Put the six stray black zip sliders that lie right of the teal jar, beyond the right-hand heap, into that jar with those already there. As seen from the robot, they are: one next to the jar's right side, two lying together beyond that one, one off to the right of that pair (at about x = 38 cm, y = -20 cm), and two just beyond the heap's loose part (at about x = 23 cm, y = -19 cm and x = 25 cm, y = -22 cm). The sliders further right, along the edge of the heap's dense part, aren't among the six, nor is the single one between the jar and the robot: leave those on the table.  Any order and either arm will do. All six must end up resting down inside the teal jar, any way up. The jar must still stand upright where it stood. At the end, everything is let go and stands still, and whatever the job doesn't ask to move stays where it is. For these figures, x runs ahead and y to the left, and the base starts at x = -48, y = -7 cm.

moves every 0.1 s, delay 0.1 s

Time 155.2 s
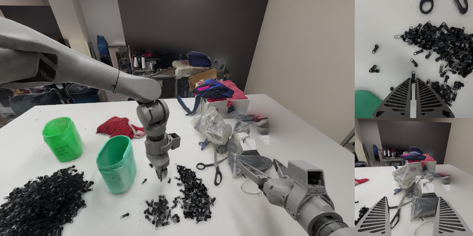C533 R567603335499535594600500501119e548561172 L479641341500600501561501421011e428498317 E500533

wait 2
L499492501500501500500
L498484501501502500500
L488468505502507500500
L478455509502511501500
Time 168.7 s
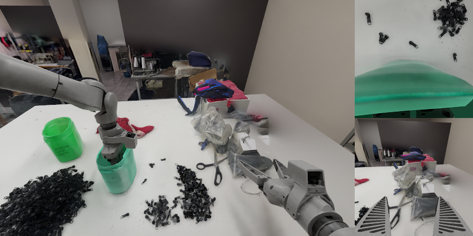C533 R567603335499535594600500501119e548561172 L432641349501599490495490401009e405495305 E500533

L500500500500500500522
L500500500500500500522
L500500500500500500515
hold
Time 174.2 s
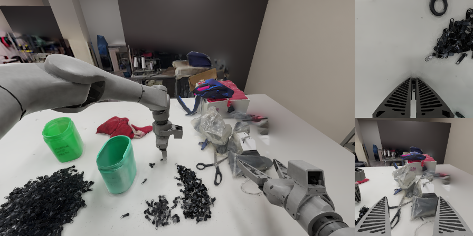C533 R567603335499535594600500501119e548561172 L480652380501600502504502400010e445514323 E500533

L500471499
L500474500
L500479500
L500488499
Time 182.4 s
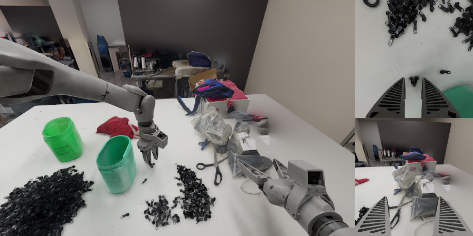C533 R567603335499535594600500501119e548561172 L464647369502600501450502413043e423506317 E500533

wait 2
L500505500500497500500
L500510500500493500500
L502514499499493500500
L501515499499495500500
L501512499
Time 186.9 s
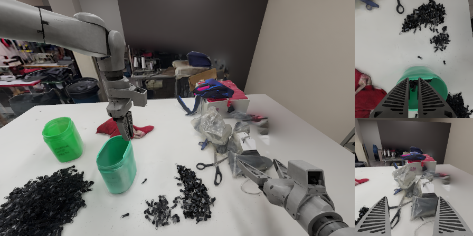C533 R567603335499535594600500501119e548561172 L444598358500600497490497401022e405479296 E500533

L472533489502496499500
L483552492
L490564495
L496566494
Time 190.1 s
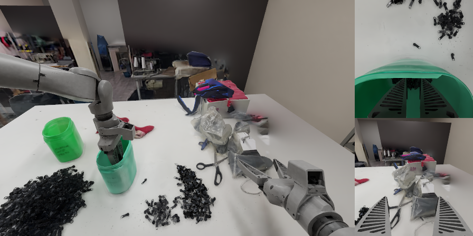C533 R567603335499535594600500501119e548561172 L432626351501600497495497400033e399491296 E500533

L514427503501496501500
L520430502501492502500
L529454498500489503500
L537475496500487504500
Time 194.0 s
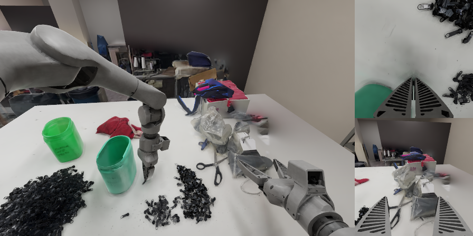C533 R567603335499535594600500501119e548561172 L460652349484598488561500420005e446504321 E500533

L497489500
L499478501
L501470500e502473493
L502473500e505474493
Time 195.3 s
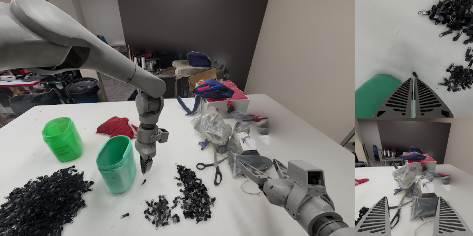C533 R567603335499535594600500501119e548561172 L459641349484598488561501421005e447495319 E500533

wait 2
L499506499501501499526
L498512499501502499526
L498520499502503498516
L497526498502504497500
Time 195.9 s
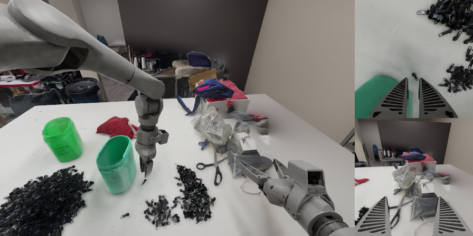C533 R567603335499535594600500501119e548561172 L459642349484598489560501420028e446495319 E500533

L497524497501503498500
L498520497
L498514499
L498510502
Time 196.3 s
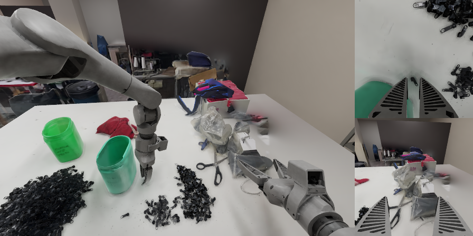C533 R567603335499535594600500501119e548561172 L459651347487599491557500418031e443499320 E500533

L499506503501500500478
L499504503501500500478
L499502502501500500490
L499502502
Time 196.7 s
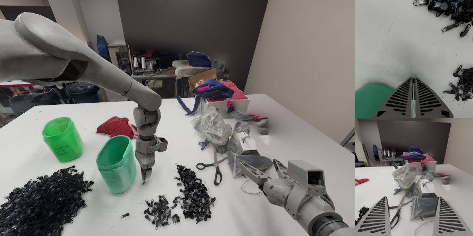C533 R567603335499535594600500501119e548561172 L458652347487599491557500418005e443500320 E500533

L499502502
L499502502
L499496502
L499490502
L499480501
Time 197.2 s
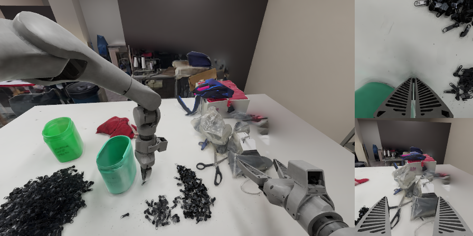C533 R567603335499535594600500501119e548561172 L458651348487599492557501418005e443499320 E500533

L500473499
L500476500
L500481501
L500490500e505491497
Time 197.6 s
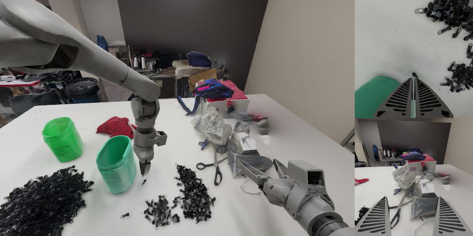C533 R567603335499535594600500501119e548561172 L458642348486599492557501418005e442493318 E500533

L500496499e506495499
hold
L502501500
hold
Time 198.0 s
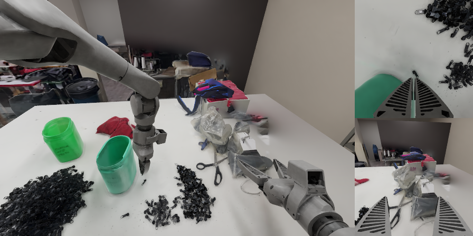C533 R567603335499535594600500501119e548561172 L458640348486599492557501418005e443491317 E500533

hold
hold
hold
L501505500502493501519
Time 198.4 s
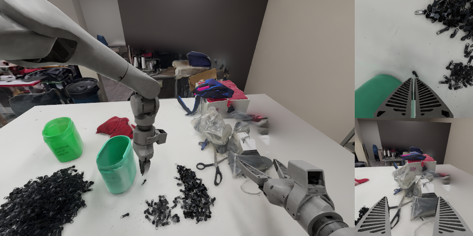C533 R567603335499535594600500501119e548561172 L458641348487599492557501418005e443491317 E500533

L501509500505485502519
L500512502508478502512
L499513502510473502500
L499515501510475502500
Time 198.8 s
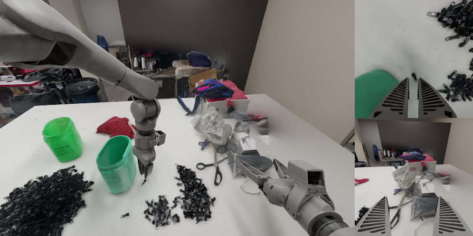C533 R567603335499535594600500501119e548561172 L459644347486599496575508435023e442493318 E500533

L499516503509479502500
L499515502504489501500
L499515500e495514504
L499511500e495511503
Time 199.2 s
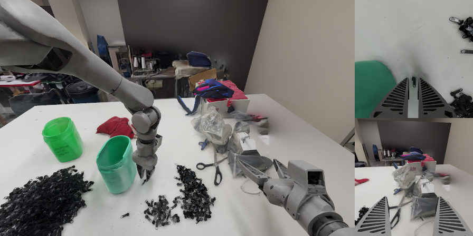C533 R567603335499535594600500501119e548561172 L459650348484599501588515455024e440495318 E500533

L497508499
L497503501
L498501503
L498500503
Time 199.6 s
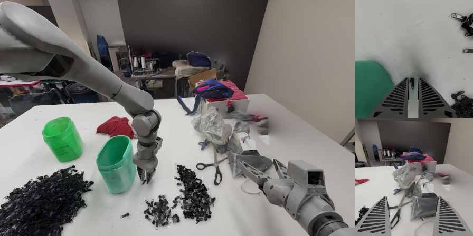C533 R567603335499535594600500501119e548561172 L459653347484599501588514455024e439498319 E500533

L498500502
L498500502
L498500502
hold
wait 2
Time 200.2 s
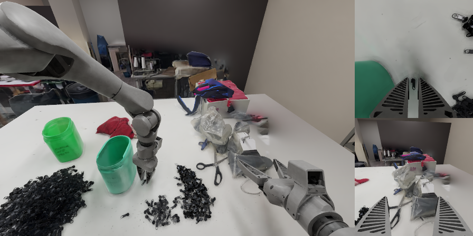C533 R567603335499535594600500501119e548561172 L459653348484599501588515455024e439498319 E500533

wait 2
L500500500500500500485
L500500500500500500485
L500500500500500500493
hold
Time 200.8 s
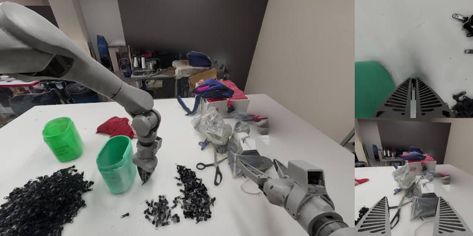C533 R567603335499535594600500501119e548561172 L459653348484599501588515455010e439497319 E500533

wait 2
L500494500
L500488500
L501478500
L502471499
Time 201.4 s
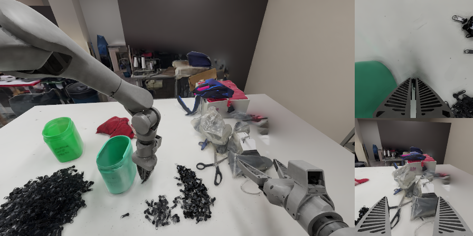C533 R567603335499535594600500501119e548561172 L458650348484599501588515455010e438496318 E500533

L502473500
L502479500
L502489499e493494497
L502496498e494499498
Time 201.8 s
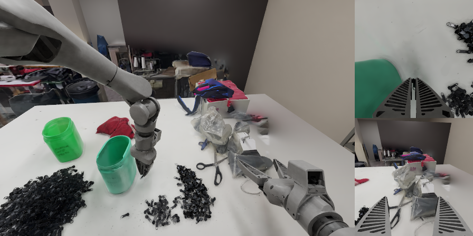C533 R567603335499535594600500501119e548561172 L458641349484599502588515455010e437490316 E500533

L500500496
L500501496
L500501496
L501501497
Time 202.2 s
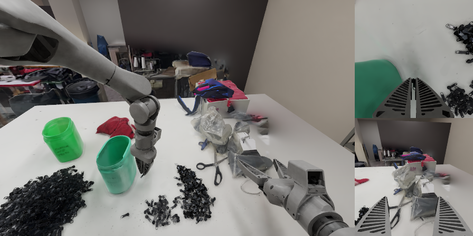C533 R567603335499535594600500501119e548561172 L458641349484599502588515455010e436490316 E500533

L501500498
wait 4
L500493500500502500500
L500486500500504499500
L501467501500512498500
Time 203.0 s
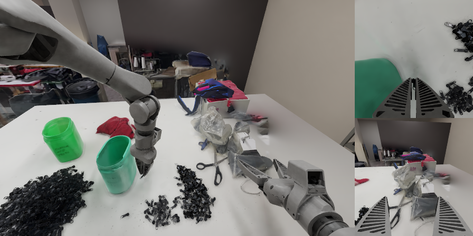C533 R567603335499535594600500501119e548561172 L459639347484599501587514454010e435488315 E500533

L502452502500518498500
L503440503499526497500
L503436503499531497500e473473476
L494439502499532497500
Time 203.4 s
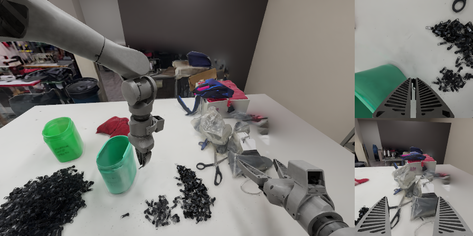C533 R567603335499535594600500501119e548561172 L461621348489599504570510429010e430479309 E500533

L485445501498531497500
L469453504497531497500
L456456507497534497500e462474453
L447464511498535496500e463474450
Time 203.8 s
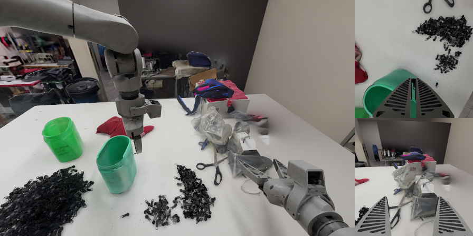C533 R567603335499535594600500501119e548561172 L456605349495600504540506409010e416475300 E500533

L441467514498539496500e461480450
L442493507498537498500e462499464
L446520502497534499500e466515480
L464549498497521500500e476529501
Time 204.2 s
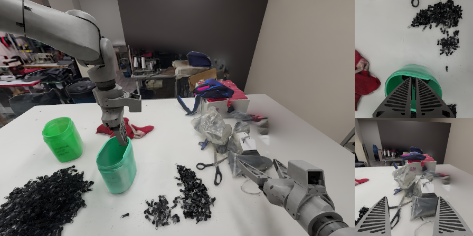C533 R567603335499535594600500501119e548561172 L440602355500600505506505400010e406473291 E500533

L486563501499506499500
L495567500
L496564498
L498552498
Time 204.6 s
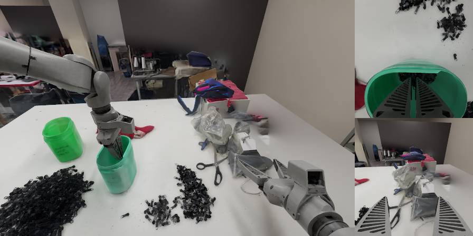C533 R567603335499535594600500501119e548561172 L433625355501600503495503400010e401485296 E500533

L499542499e499528514
L499528501e498520508
L497521498
L498509501
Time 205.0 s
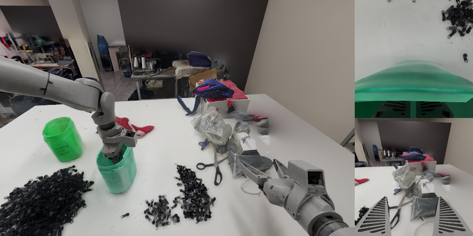C533 R567603335499535594600500501119e548561172 L433639354501600502495502400010e402494301 E500533

L499502503
L499499504
L499499504
L499500504
L499500504
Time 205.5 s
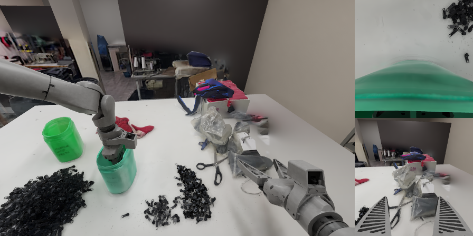C533 R567603335499535594600500501119e548561172 L432641354501600502495502400010e402495302 E500533

L500500502
hold
hold
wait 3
L500500500500500500522
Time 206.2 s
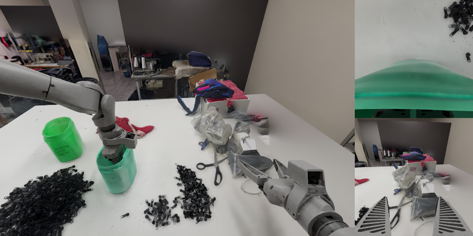C533 R567603335499535594600500501119e548561172 L432641355501600503495503400010e402495302 E500533

L500500500500500500522
L500500500500500500514
hold
hold
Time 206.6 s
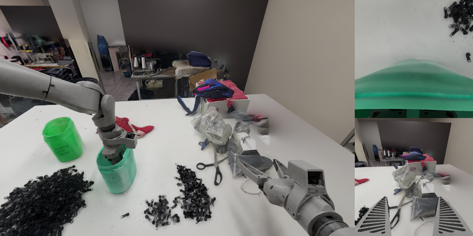C533 R567603335499535594600500501119e548561172 L432641355501600503495503400029e402495302 E500533

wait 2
L500492500
L500485500
L500465500
L499450499
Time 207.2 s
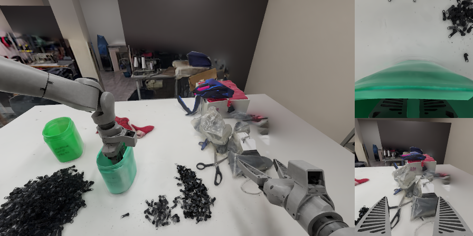C533 R567603335499535594600500501119e548561172 L433637355501600502494502400029e401492300 E500533

L498434503
L498427503e489472469
L498430504e491475471
L499438502
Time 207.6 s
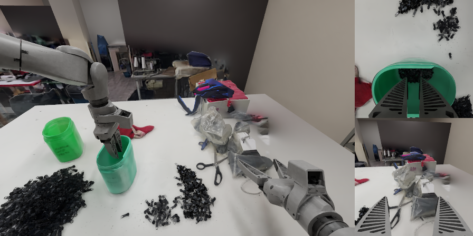C533 R567603335499535594600500501119e548561172 L433612354501600502494502400029e399482291 E500533

L499456502
L500470502
L500486501
L500494501
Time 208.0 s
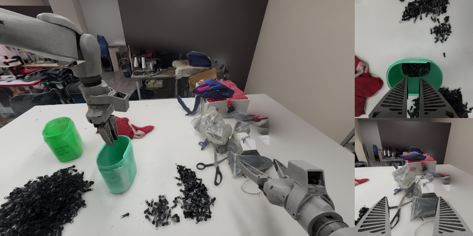C533 R567603335499535594600500501119e548561172 L432597355501600503494503400029e398476285 E500533

L500498499
L500498499
hold
hold
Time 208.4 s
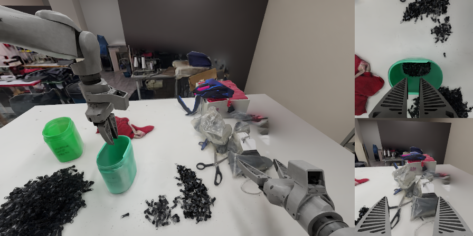C533 R567603335499535594600500501119e548561172 L432596355501600503494503400029e398476285 E500533

hold
hold
hold
hold
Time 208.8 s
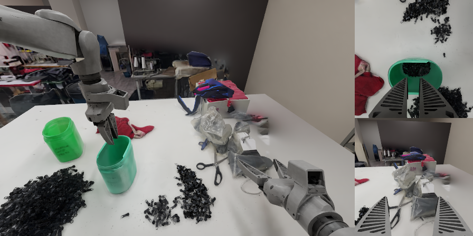C533 R567603335499535594600500501119e548561172 L432596355501600503494503400029e398476285 E500533

hold
hold
hold
hold
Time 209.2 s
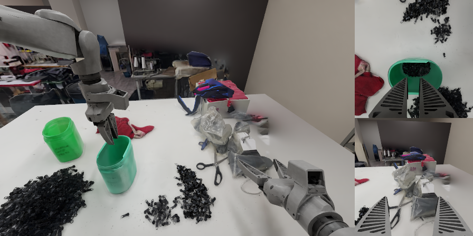C533 R567603335499535594600500501119e548561172 L432596355501600503495503400029e398476285 E500533

hold
hold
hold
hold
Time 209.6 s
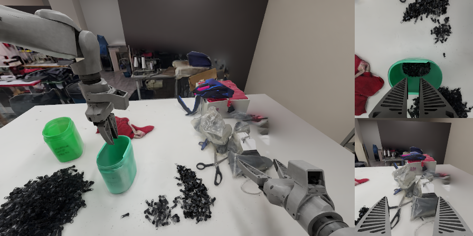C533 R567603335499535594600500501119e548561172 L432596355501600503495503400029e398476285 E500533

done
